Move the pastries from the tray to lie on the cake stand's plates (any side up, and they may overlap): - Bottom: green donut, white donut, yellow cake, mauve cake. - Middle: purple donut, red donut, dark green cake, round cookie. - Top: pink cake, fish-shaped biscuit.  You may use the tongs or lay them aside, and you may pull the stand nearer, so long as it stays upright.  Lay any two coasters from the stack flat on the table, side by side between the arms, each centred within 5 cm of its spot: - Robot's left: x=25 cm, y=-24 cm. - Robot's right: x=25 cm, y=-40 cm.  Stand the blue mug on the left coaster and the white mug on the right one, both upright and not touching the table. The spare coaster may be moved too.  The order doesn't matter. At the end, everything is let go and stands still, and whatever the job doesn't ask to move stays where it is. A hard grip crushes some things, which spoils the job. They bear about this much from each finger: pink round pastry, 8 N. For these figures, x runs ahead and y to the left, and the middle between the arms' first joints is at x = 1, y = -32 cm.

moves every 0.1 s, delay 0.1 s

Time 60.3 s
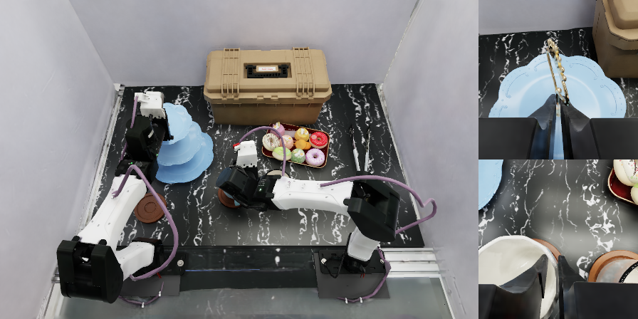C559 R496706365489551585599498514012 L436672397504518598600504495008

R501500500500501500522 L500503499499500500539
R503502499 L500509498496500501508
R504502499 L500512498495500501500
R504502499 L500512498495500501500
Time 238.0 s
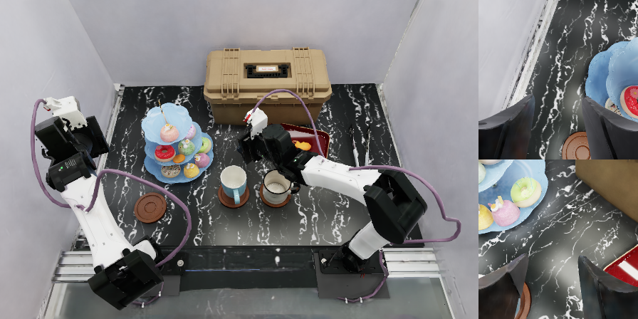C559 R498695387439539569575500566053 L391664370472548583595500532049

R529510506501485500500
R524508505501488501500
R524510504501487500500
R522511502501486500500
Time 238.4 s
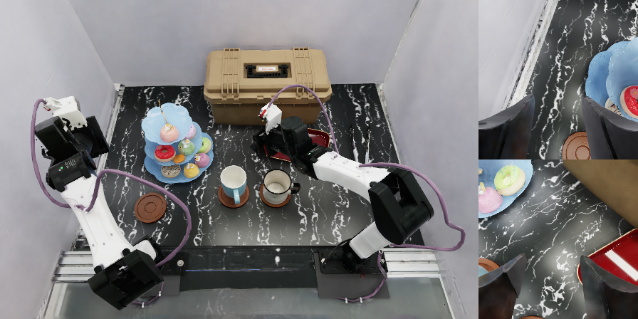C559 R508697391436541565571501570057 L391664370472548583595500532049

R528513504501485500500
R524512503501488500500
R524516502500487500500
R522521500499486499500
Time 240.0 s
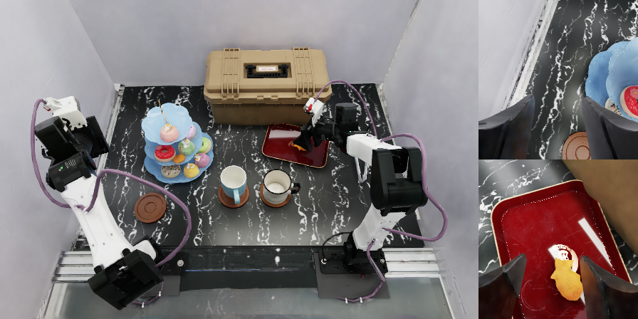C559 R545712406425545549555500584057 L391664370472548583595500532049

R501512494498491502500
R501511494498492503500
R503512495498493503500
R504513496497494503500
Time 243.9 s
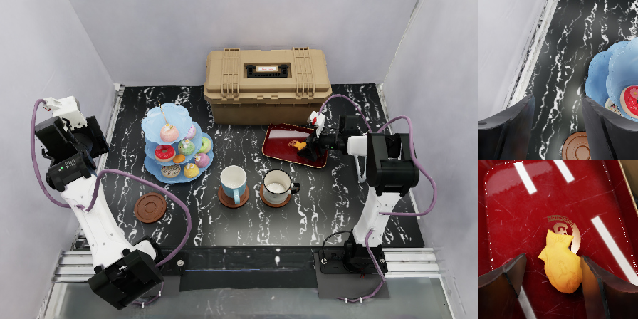C559 R549729405420545539546505589057 L391664370472548583595500532049

R502501505
R502501505
R502501505
R502501505
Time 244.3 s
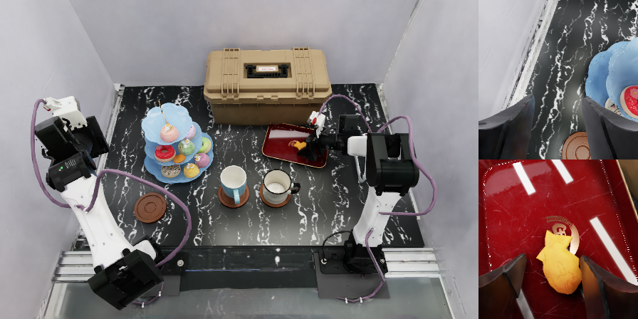C559 R549729405420545539546504589057 L391664370472548583595500532049

R502500504
R502500503
R502500503
R502500502
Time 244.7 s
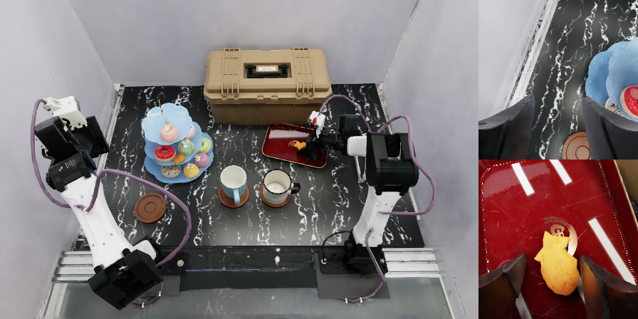C559 R549729406420544540545503589057 L391664370472548583595500532049

R502500502
R501500502
hold
hold
hold
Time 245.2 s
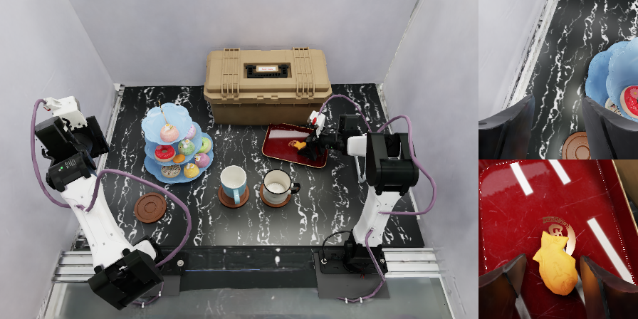C559 R550730406420545540546502589057 L391664370472548583595500532049

hold
R500500500500500500494
R500500500500500500494
R500500500500500500488
R499500499499500500488
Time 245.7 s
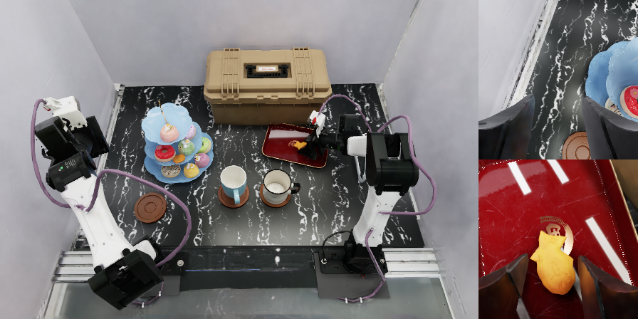C559 R550730406421545541547501588051 L391664370472548583595500532049

R499500499499500501488
R499500498499499501488
R499500498499499501494
R499500498499499501494
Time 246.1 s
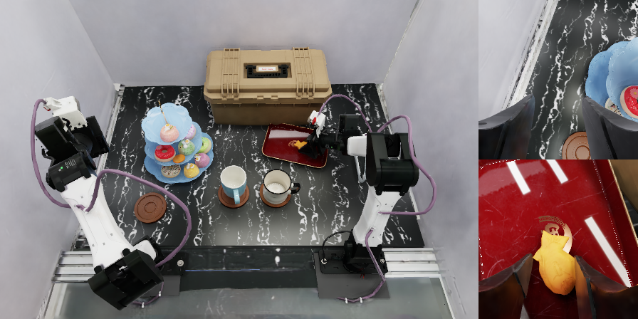C559 R550730407421545541547501588043 L391664370472548583595500532049

R499488500502499501494
R499477502505499501504
R499466502505499501500
R499456502505499501500
R499457504505499501500
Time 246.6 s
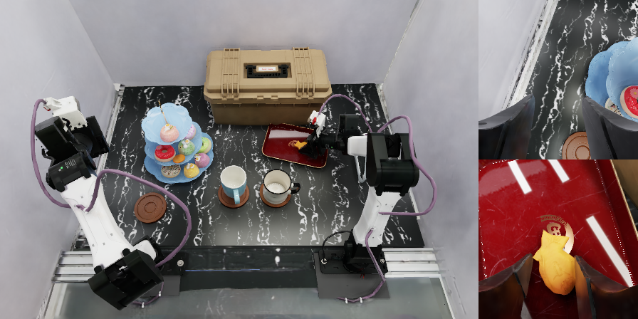C559 R550729406421546541547503588043 L391664370472548583595500532049

R499463506506499500500
R499475503505499501500
R499483500504499501500
R499484501505499501500
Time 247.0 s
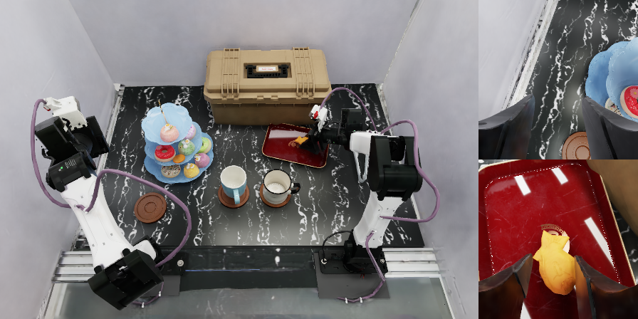C559 R550723407421545541547501588043 L391664370472548583595500532049

R498483502505499501500
R498484502505499501500
R498487501504499501500
R498492500
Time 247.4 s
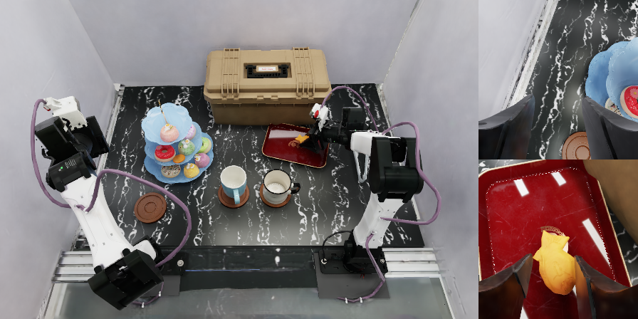C559 R550720407421544542547499588043 L391664370472548583595500532049

R498498500
hold
hold
hold
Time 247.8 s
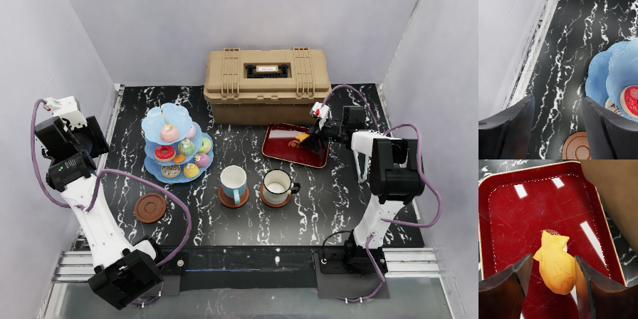C559 R550718407421543543546498589043 L391664370472548583595500532049

hold
R500502500
R500502500
R500503499
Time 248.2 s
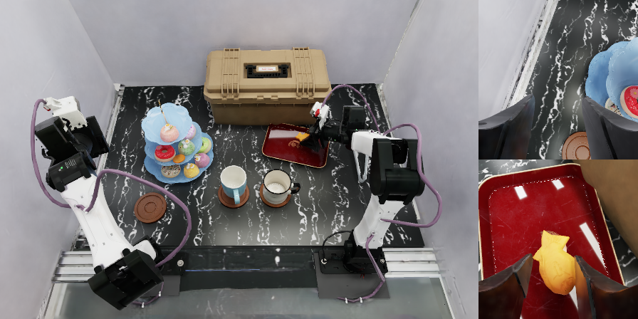C559 R550718408420543543546498589043 L391664370472548583595500532049

R500503499
R500503499
R488496498499499500500
R476490496500497501500
R465482496500495502500
R458475496501494502500
R456469497502495502500
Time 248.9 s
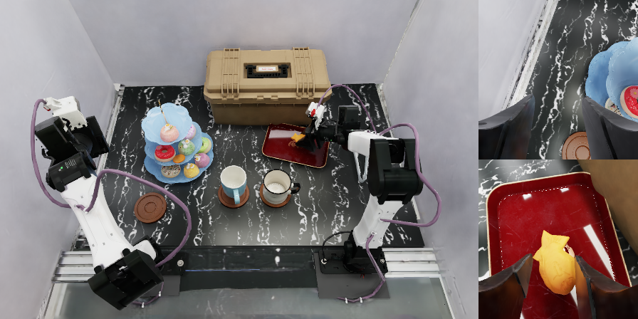C559 R544718406418542539543500590043 L391664370472548583595500532049

R471470502503498502500
R472467505504499502500
R471467506504499502500
R463464505504498502500
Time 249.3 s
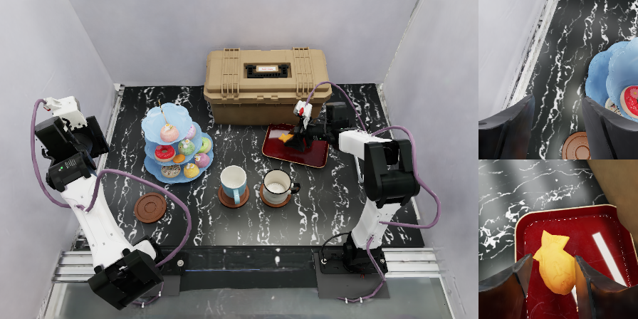C559 R533713403414540533537502593043 L391664370472548583595500532049

R470468505504498501500
R470467505504499501500
R471467506504500501500
R464465504504499501500
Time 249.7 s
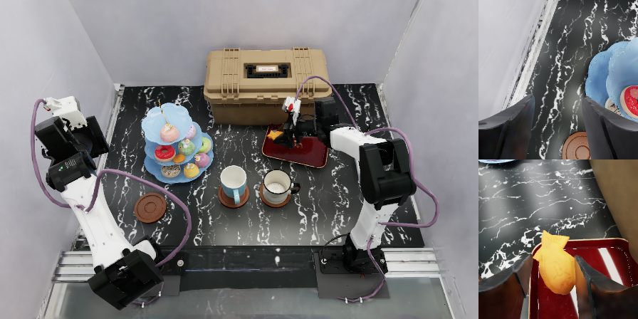C559 R523707403411537528531502595043 L391664370472548583595500532049

R470471503503500501500
R469471502503499501500
R471472503502500501500
R464467504502499501500
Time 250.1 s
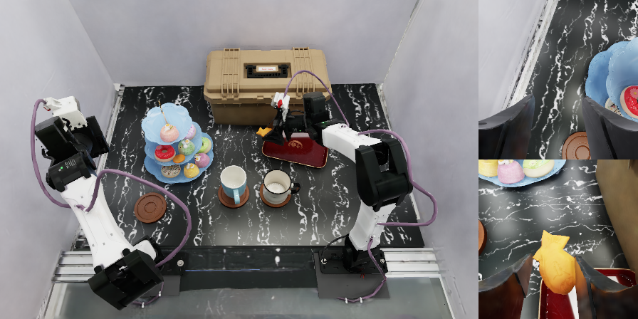C559 R514701401409535524526501597043 L391664370472548583595500532049

R471474503
R470479501499500500500
R470485501497500500500
R464483501497500500500
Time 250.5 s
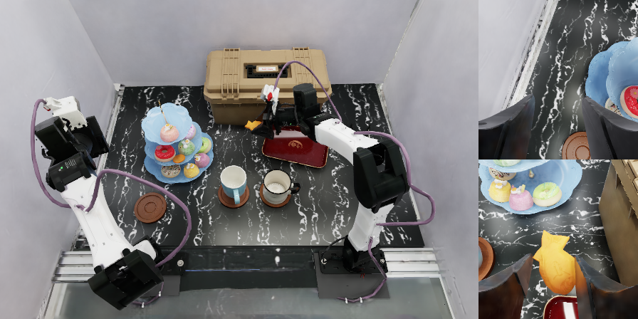C559 R503691401407530521521498598043 L391664370472548583595500532049

R470489502
R470490501497500499500
R470490502497500499500
R463485503497499500500
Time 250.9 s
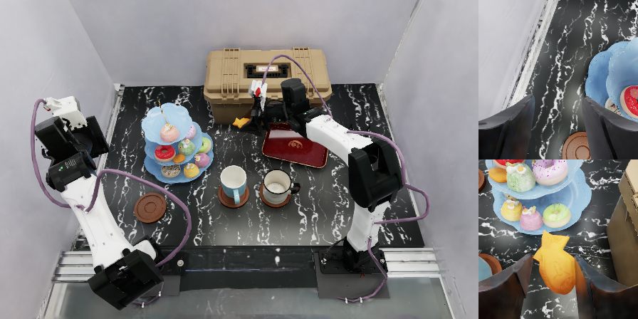C559 R493685400405528516516498599043 L391664370472548583595500532049

R470489501
R469489500497500500500
R469488501496500499500
R462484503497500500500
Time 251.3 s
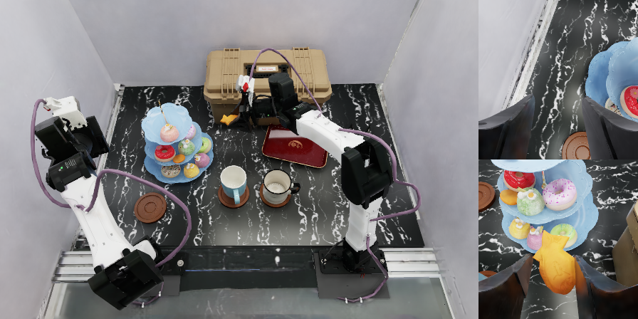C559 R484679399404526511511499599043 L391664370472548583595500532049

R470489502
R469491499497500499500
R469490500496500499500
R462485503497499499500
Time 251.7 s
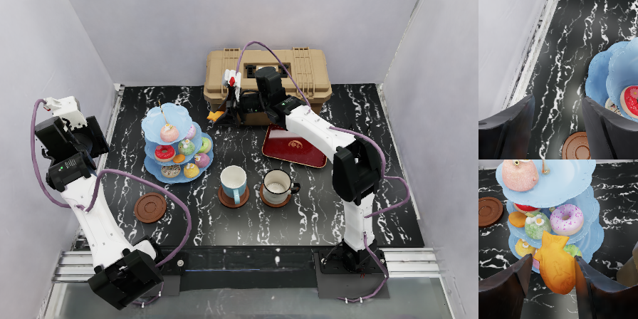C559 R475674397403524506506499600043 L391664370472548583595500532049

R470491501497500499500
R468493499496500498500
R467496499495501498500
R467494502496501499500
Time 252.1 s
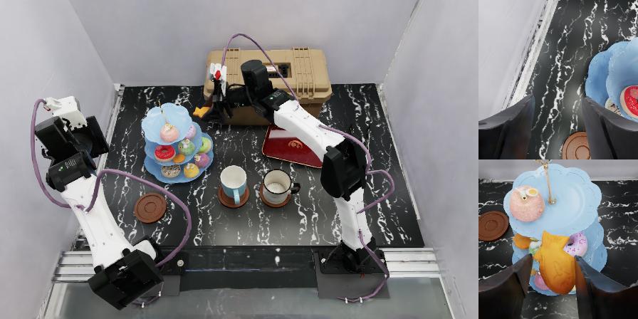C559 R464668397402521501501499600043 L391664370472548583595500532049

R467503501496502498500
R470511501496503497500
R474513504497504497500
R478517505497505497500
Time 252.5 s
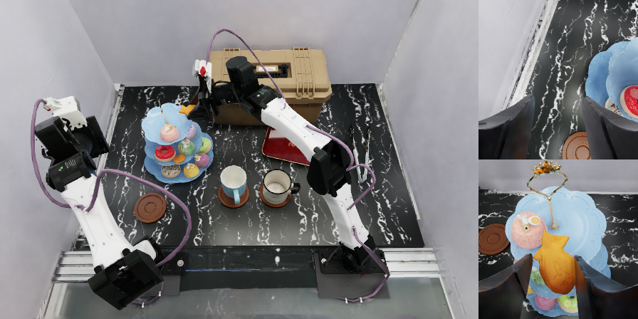C559 R454666396402520497497500600043 L391664370472548583595500532049

R483517505497505497500
R487514505498505497500
R489510505499505498500
R490509505500505498500
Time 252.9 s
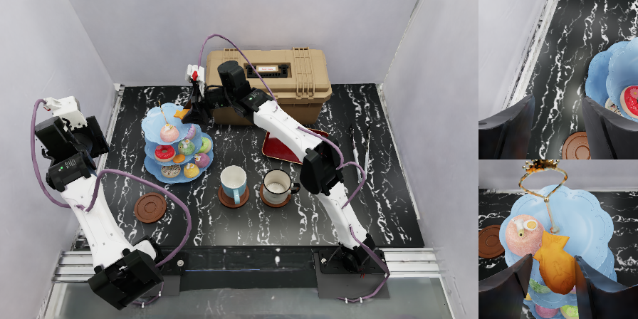C559 R449670396402521497497502600043 L391664370472548583595500532049

R490509504500505498500
R489510504500505499500
R489511505500504499500
R490509505500504499500
